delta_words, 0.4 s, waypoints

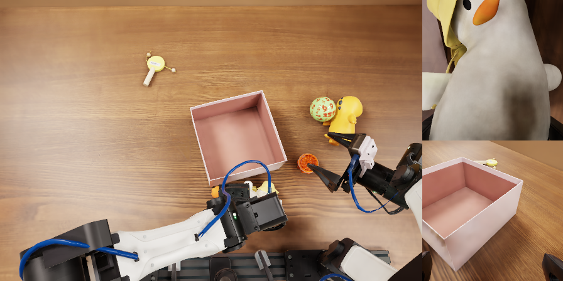R 255 654 187, -77 29 57, 59 -3 81, 87. L 67 747 87, 14 92 36, 7 36 -93, 64. Camera 785, 1 95 31, 100 -1 0

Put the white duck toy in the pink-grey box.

R right 3 away 7 tipnear 2 tipright 3 open 1 L right 15 up 15 near 4 tipright 1 close 40
